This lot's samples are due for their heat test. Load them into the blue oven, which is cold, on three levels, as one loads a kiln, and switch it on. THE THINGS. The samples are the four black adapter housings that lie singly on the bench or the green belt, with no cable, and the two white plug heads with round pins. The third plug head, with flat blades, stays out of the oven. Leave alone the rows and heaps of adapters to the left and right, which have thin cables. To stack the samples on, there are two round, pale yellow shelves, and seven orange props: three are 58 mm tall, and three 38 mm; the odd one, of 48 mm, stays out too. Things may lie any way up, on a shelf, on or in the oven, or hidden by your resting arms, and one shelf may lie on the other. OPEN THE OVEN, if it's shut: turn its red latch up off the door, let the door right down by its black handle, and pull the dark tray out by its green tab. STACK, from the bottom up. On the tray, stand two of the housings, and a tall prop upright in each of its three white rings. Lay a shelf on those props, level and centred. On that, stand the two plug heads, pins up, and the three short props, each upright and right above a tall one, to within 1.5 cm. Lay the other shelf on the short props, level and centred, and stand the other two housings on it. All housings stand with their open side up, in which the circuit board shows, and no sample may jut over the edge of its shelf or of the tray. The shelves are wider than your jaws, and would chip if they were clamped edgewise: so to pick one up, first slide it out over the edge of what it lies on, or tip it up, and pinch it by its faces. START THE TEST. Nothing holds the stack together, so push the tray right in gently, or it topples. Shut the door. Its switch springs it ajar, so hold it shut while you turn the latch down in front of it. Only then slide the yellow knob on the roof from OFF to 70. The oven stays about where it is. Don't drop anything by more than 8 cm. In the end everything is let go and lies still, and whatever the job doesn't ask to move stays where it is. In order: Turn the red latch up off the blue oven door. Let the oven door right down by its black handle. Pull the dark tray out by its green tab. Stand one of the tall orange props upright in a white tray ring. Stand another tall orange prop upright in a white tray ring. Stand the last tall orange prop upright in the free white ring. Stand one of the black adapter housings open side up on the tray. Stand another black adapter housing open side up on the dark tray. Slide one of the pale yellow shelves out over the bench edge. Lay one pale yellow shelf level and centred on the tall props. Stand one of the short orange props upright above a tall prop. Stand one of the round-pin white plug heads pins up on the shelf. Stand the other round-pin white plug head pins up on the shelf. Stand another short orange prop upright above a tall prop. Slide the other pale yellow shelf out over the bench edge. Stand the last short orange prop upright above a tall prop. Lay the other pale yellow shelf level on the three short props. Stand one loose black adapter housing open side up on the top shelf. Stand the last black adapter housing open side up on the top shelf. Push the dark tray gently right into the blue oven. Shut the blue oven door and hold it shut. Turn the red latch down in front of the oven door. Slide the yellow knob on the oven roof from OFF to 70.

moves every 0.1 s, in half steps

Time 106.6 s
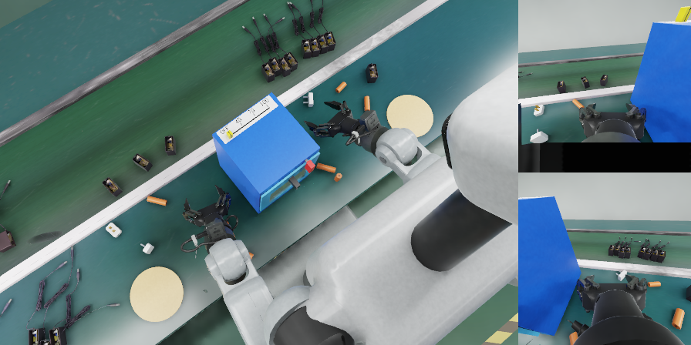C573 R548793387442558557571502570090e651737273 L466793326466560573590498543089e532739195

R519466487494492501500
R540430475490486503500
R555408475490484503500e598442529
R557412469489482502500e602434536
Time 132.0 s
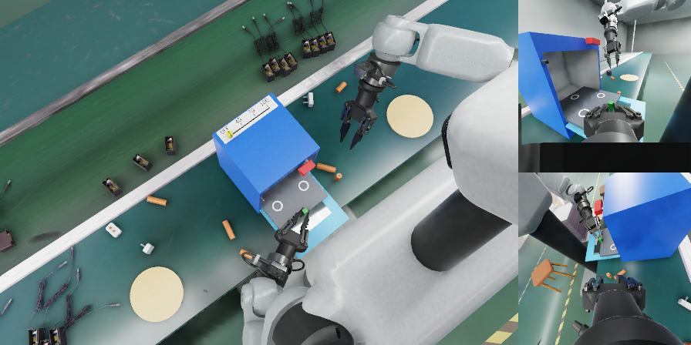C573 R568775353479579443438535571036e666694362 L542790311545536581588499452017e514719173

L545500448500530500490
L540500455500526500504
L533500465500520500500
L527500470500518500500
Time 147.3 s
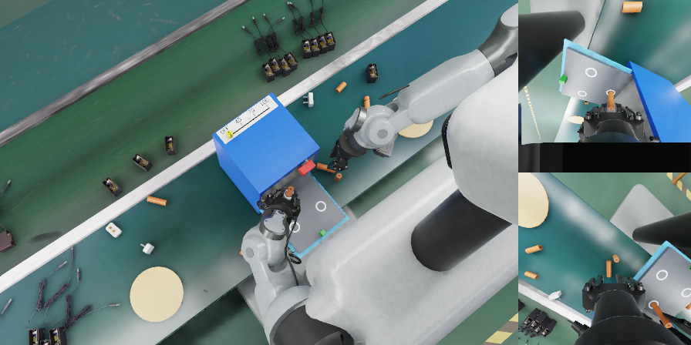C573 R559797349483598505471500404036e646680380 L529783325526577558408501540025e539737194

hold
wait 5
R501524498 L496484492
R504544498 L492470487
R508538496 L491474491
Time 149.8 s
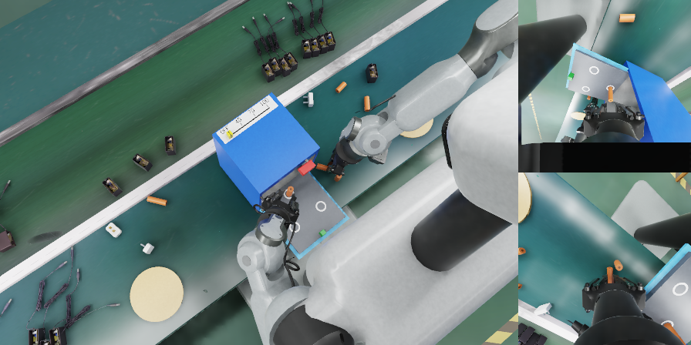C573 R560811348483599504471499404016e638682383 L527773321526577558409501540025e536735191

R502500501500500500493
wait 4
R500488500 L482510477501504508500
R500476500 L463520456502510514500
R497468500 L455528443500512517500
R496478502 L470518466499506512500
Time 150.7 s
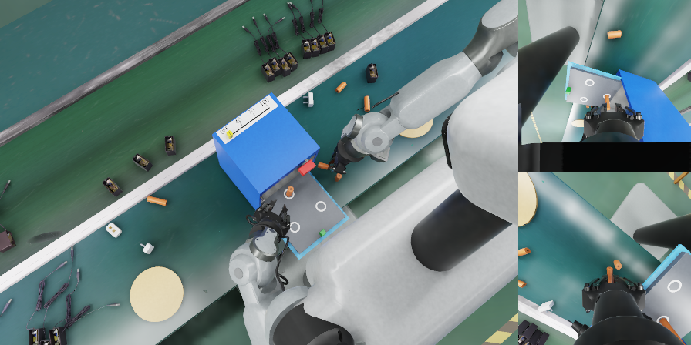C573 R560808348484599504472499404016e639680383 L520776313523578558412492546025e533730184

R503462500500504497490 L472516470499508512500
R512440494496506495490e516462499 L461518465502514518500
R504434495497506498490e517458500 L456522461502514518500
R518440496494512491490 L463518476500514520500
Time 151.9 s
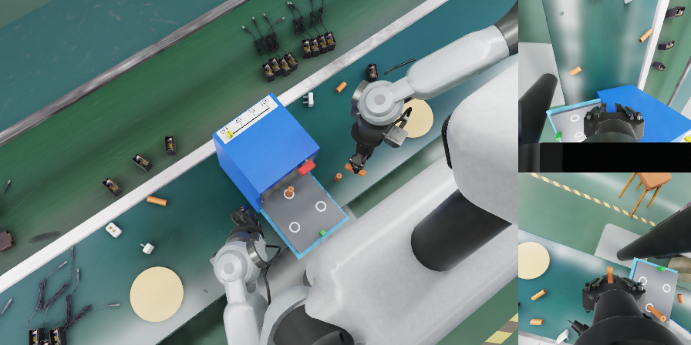C573 R576781337508598479442488419016e646664381 L500779312504585553443458571025e512729182

R525484476481526482490 L472496539496522529505
R523494472481524482490 L468496541498520530505
R519500470480524480490 L469500537496522529500
R517506466478524482490 L465502531493522530500
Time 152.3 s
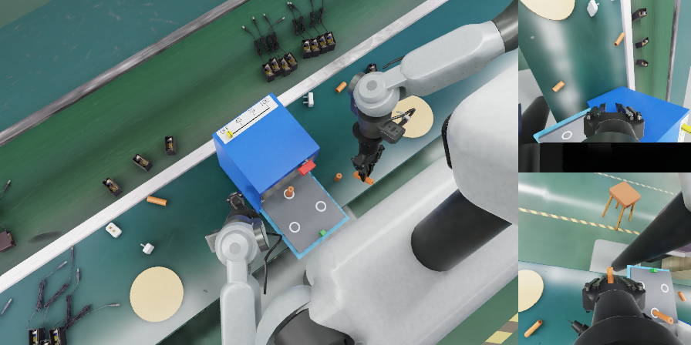C573 R580780330515592463427485433016e645663382 L493778319493586551465450579030e499732191

R517510466478526482490 L460504528495520531500
R514510461476526482490 L458508524492520531505
R509510464477524484490 L456514520491520530505e441494534
R503508465476524485490 L451514517489518532500e442490530
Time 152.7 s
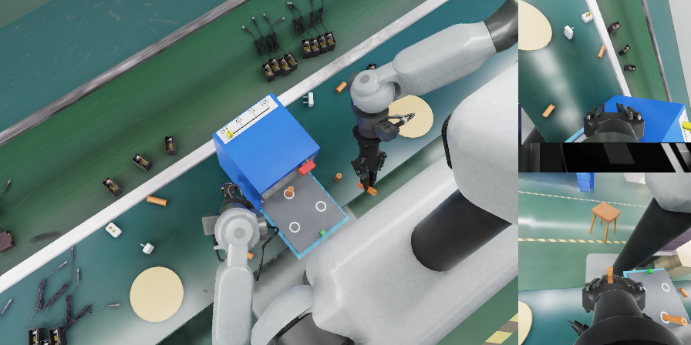C573 R582781322516582445414484451016e643665383 L483779324480585548487449585035e489733198

R499504464474526484490 L446518510488516533500
R494502471474526484490 L447522506488516531500
R490500473475524487490 L443526501485514531500
R484498474475526490490 L436530496482512532500
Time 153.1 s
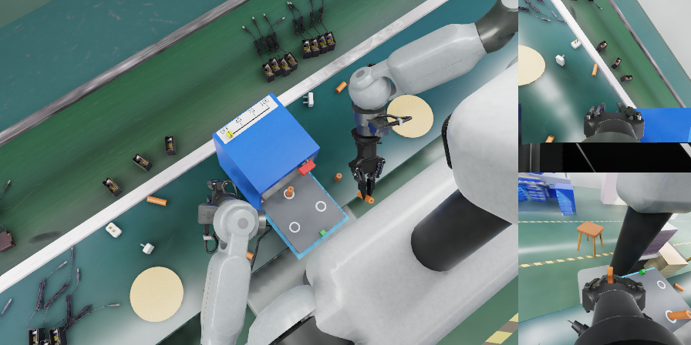C573 R580780316511569428406485471016e641668384 L471782325464583544508456589035e481731203

R480496476475526490490 L435532495482512529500
R488498486486514492490 L457522494487506518500
R487498488486514492490 L459522492486504517500
R476490482480520493490e505528496 L446528493482506522500
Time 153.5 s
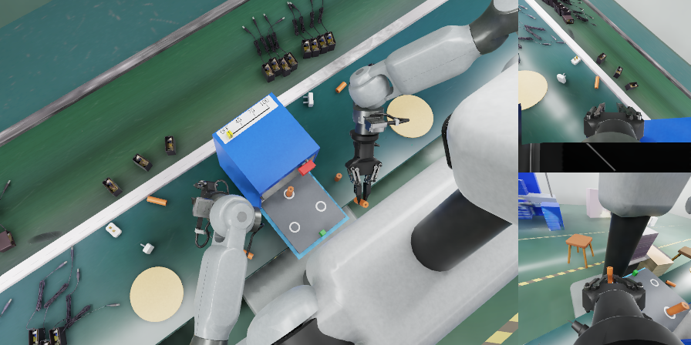C573 R576779312504558419402487486016e639670384 L460786324453580537518468593035e477731207

R484498488485516494490e510530493 L453526493486504517500
R481496492484516496490 L454526492482502514500
R474492491479520495490 L443528491477502518500
R479498495484518496490 L451524497481500516500
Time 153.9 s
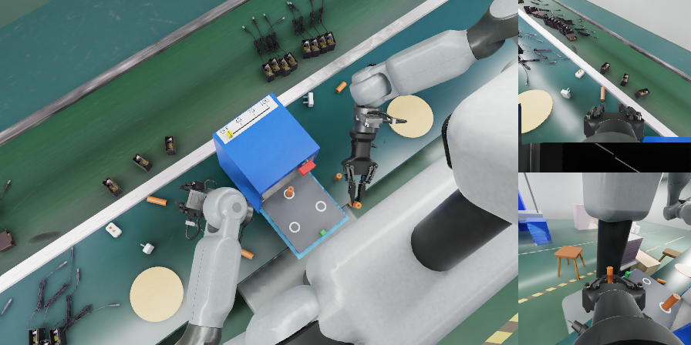C573 R571777311495548412401490500016e640675383 L448790322444578527522482596035e475731212

R477500494484518496490e510530493 L452526495481500513500
R472496495481520496490e513538489 L443530493476500512500
R477498498485518497490 L447526494477498511500e506516536
R469500505482520497490 L477516498489498505500e513516519
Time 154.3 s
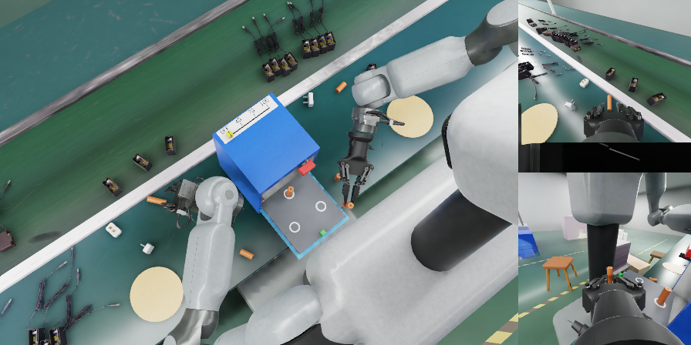C573 R566776310484537409401493515016e642681382 L439795321437576517523498597035e474733219

R456496510475526497490 L498508499
R453504518476528495490e505548486
R459506515480524498490e514552481 L501504498
R469504512486520499490
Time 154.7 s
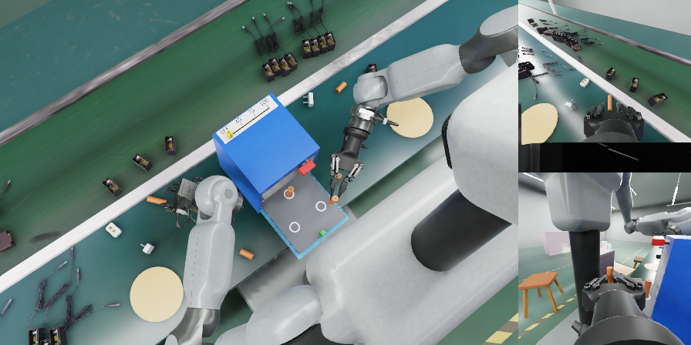C573 R557775313468524408405497532016e642687380 L438795321437576516522498597035e475734219

R482514502491512499490
R482518497493508500490
R485518494493504500490e506542482 Le516510499
R487516493496504499490e512542479 Le517512500
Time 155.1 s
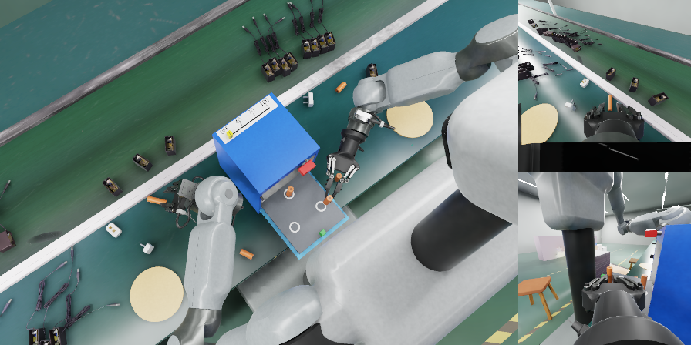C573 R553778314463520409408499538016e642693378 L438795321437576516522498597035e476735219

R487514493496506499490
R492512494496504499490
R491512496497504500490
R487510493496504502490e510534480
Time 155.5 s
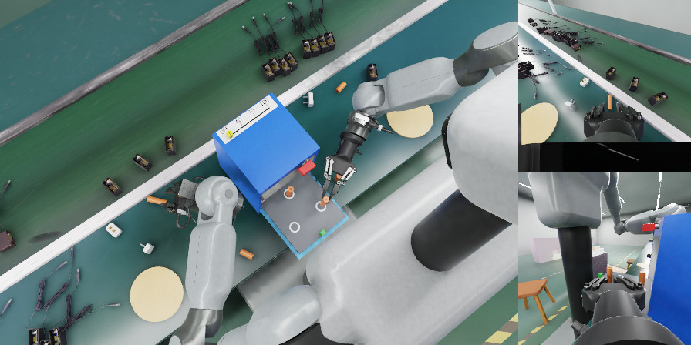C573 R552780313460518410409500541016e642697377 L438795321437576516522498597035e477735219

R492508494e516534477
R496504495 Le514508501
R501502496 Le513508499
hold
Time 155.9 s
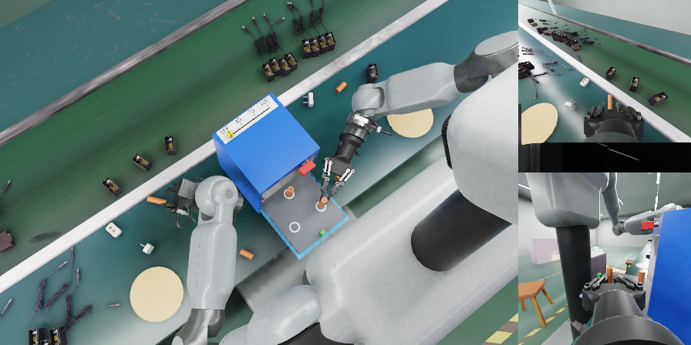C573 R550781313459517411409500542016e644701374 L438795321437576516522498597035e478736219

hold
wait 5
R500506500
R500512500
R501514498
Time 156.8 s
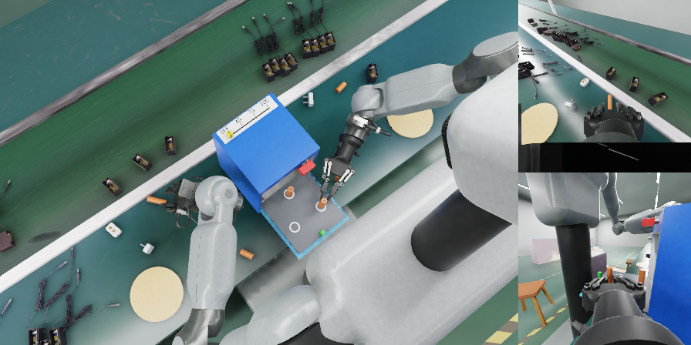C573 R551783313459517410409500542016e644702373 L438795321437576516522498597035e478736219

R501514498e507522483
R501512498e511526481
R498506499498502499514
R500502497498500499512
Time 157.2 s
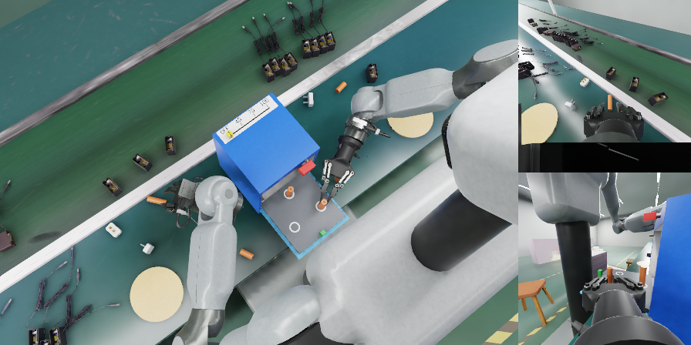C573 R551785312459517410409501542021e645705371 L438795321437576516522498597035e478736219

R500500500500500500510
hold
hold
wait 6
R507492515 L494520501
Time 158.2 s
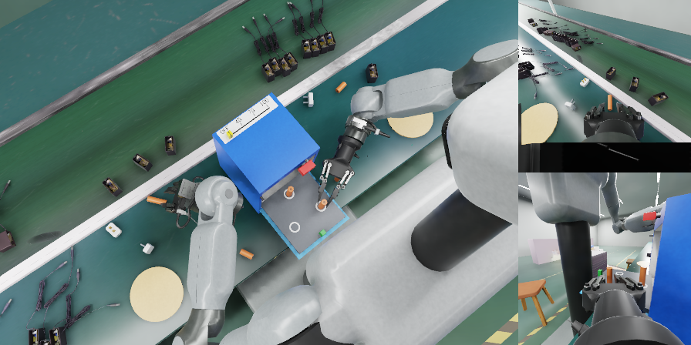C573 R551785312459516410409501542026e645705371 L438796321437576516523498597035e478736219

R512486531 L489538502
R517480544 L487544498
R517480549e519492494 L491538499
R516484543e519496491 L494530498e519512504
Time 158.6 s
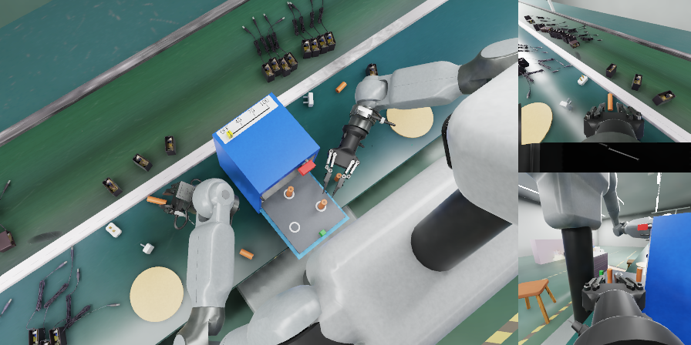C573 R554781320460516410409500541026e647703371 L436803322437576516523498597035e479737219

R508490530 L497520500e520514502
R505498514 L497522498
R502500504 L493520500
L493520500
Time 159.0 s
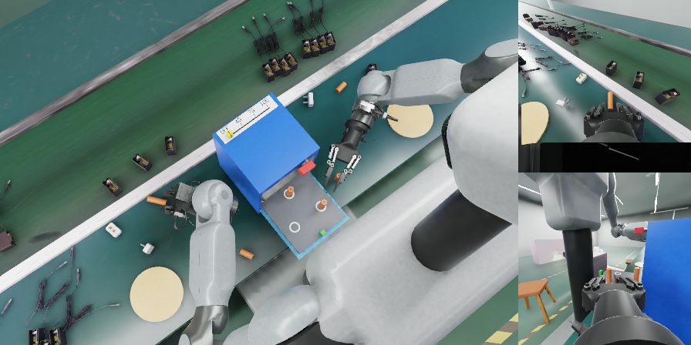C573 R555780322459517410409500542026e649702371 L435807322437576516523498597035e482739220

L494516501
L497510500
L499508502e515510503
L498512503e519510504
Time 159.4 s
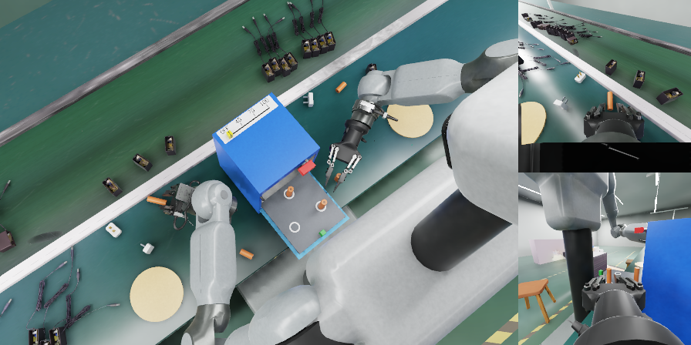C573 R555780322459517410409500542026e649703370 L434809322437576516523498597035e483739220

Re506508492 L496516499
Re506510492 L495510496
L498504499500500500472
L500500500500500500472
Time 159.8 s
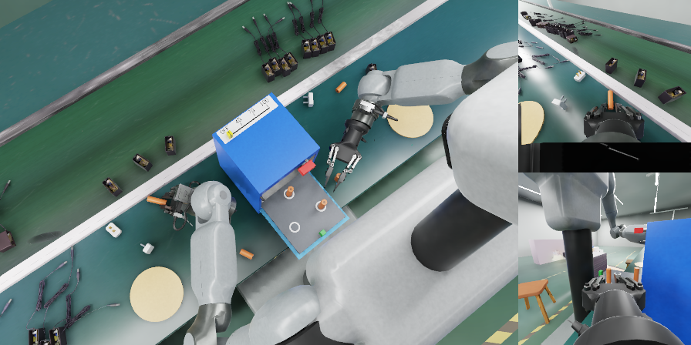C573 R555780322459516410409501542026e649703370 L434811322437576516523498597021e484740221

L500500500500500500480
L500500500500500500492
L498500499500500500492
L498500499500500500492
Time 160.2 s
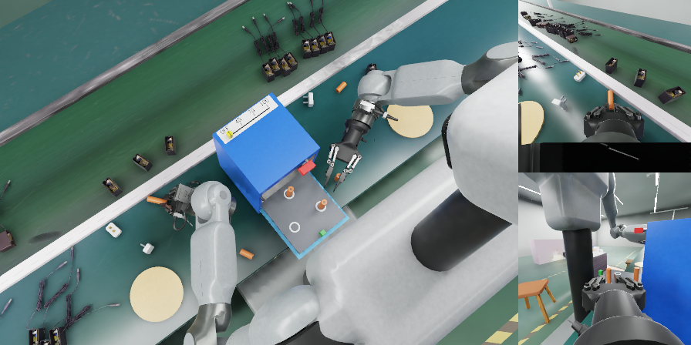C573 R555780322459517410409500542026e650703370 L434811322437576516523498597016e484740221

hold
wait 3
R512504528511496498500 L500486500
R523510556524494498500 L500472500
R518504564524496498500 L500468503
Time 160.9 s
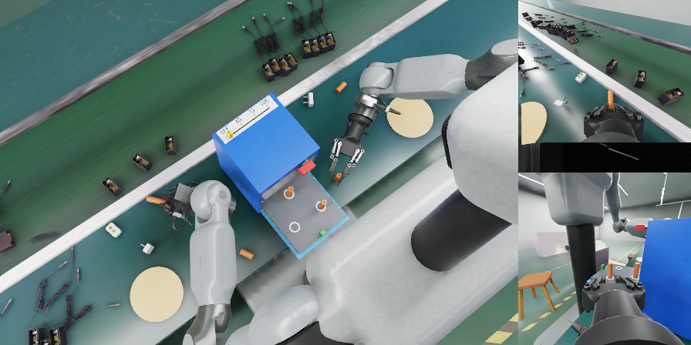C573 R559782328462526411408499539027e651701370 L434808322437576516522498597016e484740220

R517502562524496498500 L509456501502498497490
R522504565527494497500 L521442498506498492490e518506488
R518500560524496498500 L519442501507498493490e523508489
R517500562524494498500 L537464497511494485490
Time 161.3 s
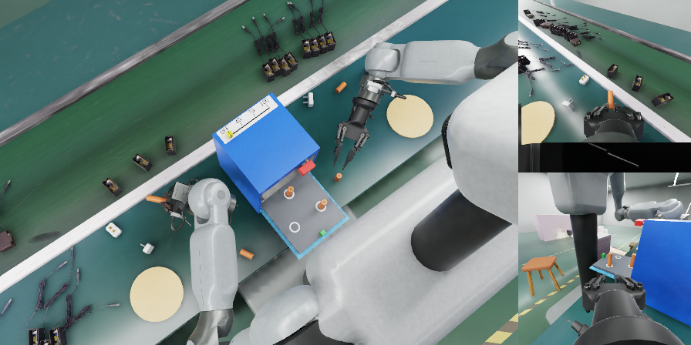C573 R564784340467542415406495534027e653695371 L437799320441579517520494598016e486740218

R522504565527492497500 L553476494512494477490
R516500561524494498500 L549480493511494478490
R517500559524496498505 L546480494511494481490
R522504562527494497505 L555482493514492478490
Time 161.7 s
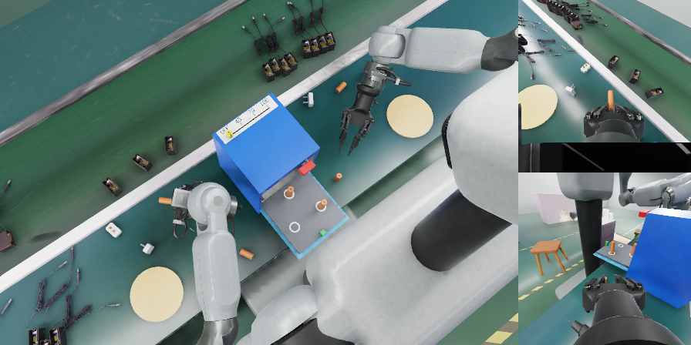C573 R569786352473557423404493528029e655691372 L447796318454586520514484598016e490741214

R517500559523496499500 L547484492511492481490e533508482
R517500559523494499506 L546482491510492480490e532508486
R520504564527492497505 L556482491510492475490
R515500558523494499500 L546482491510494480490
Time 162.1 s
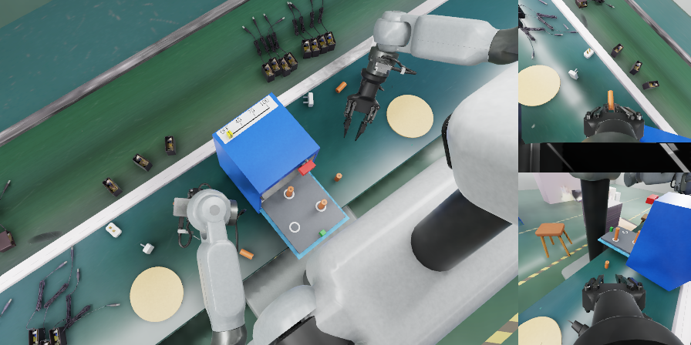C573 R574788363478569431403491523035e657688372 L457794316465591523506477597016e495742211

R515498558523496499506 L547482492510492480490
R522504565528494498505 L554482490510490475490
R515500558524494498500 L547482492508492479490e493488475
R516500556523494499506 L544484490508492479490e481482472
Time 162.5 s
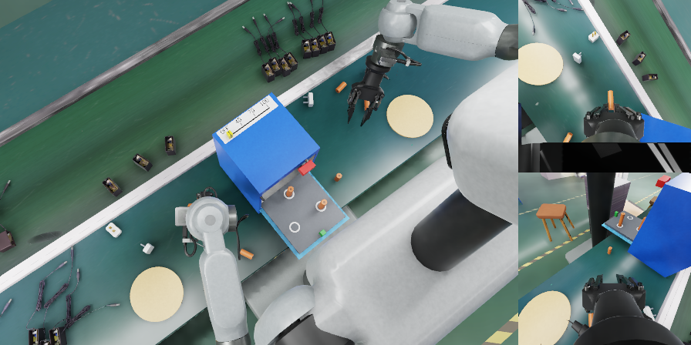C573 R579789377483582445402490517041e659684371 L468791314481594528495470595016e498741206

R519502563527492497506 L548482488506492477490
R517500554523494499500e507478500 L544484490507492480490
R515500555523494499500e507478500 L545482493508492479490e484480471
R526504563525494496500 L554484490506492475490e474472464
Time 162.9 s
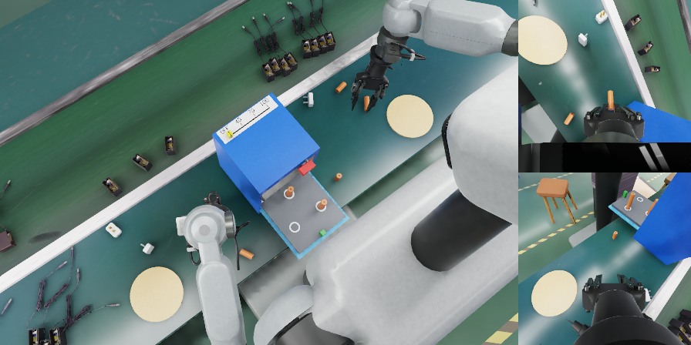C573 R584791389487591460401491510045e661681371 L478788312495595532483468593016e497738201

R517500554521494498500 L542486486504494481490
R517502554524494498500 L547484489505492479490
R519504563527492497500 L553482489505490476490e487476466
R516500553521494498500 L546484491505492479490e472468467
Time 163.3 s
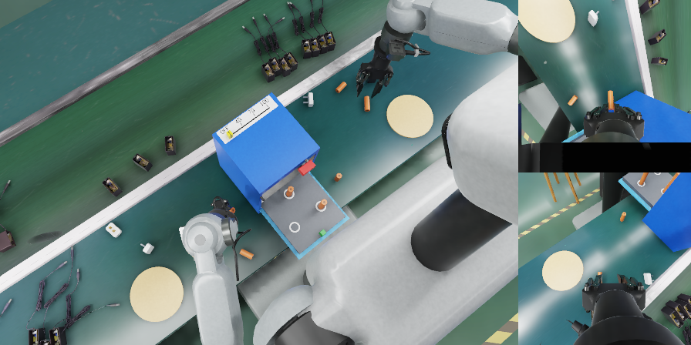C573 R589792401492597476400493504045e663680370 L488785310508593535473468591016e495734195

R517500554523494499500 L545486486502494480490
R520504561527494497500 L557484487503492475490
R520504551521494498500 L546484491504494478490e487474471
R518504550521494498500 L547484489504494478490e475464467
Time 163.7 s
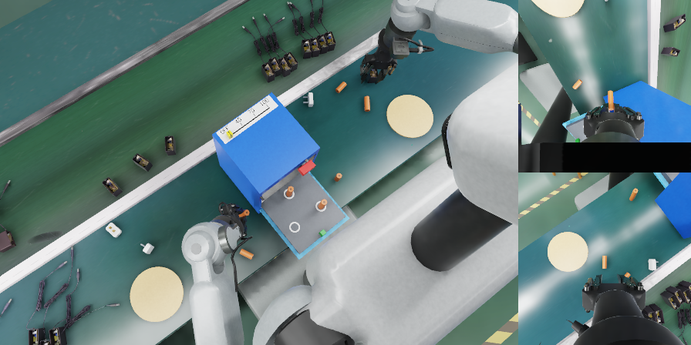C573 R593793414495600493400495498045e664679369 L498782308522590538463471588016e494730190

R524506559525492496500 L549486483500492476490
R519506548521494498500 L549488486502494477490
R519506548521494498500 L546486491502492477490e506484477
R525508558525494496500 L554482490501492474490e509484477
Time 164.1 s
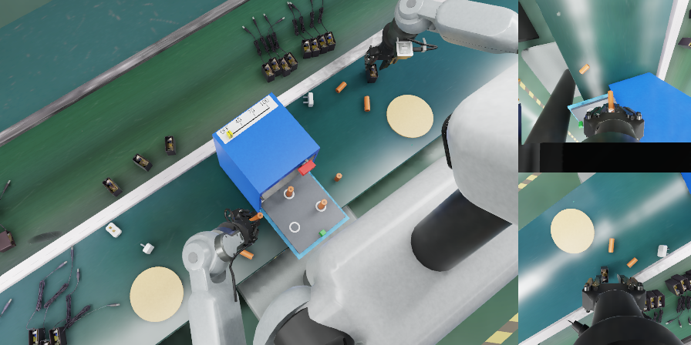C573 R598794427497599511400498493045e666678368 L508779305535584541454478586016e496726185

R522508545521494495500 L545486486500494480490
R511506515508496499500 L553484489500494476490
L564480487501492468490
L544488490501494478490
